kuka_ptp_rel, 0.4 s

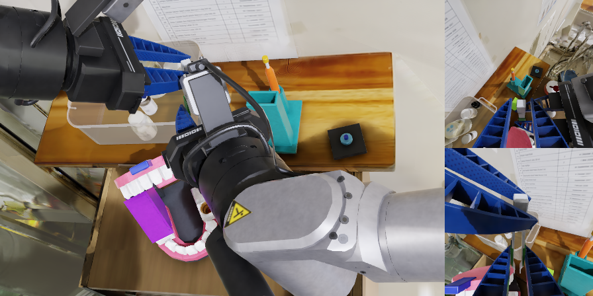R joints -106 -60 97 -127 -14 46 26, 474 54 163, 73 58 -38, 53 -82 -23, 18. L joints -105 71 -73 -93 -64 -55 -82, 486 42 240, 36 -60 -72, -83 -56 5, 28. Camera 151 -195 717, 42 31 -85, 14 -95 -28

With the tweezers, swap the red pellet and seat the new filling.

R: PTP_REL {A1 0.03, A2 0.03, A3 -0.02, A4 0.08, A5 0.00, A6 -0.01, A7 0.02}
R: GRIP(14.1)
L: PTP_REL {A1 -0.35, A2 1.06, A3 0.41, A4 -0.33, A5 0.78, A6 -0.95, A7 0.30}
L: GRIP(29.8)
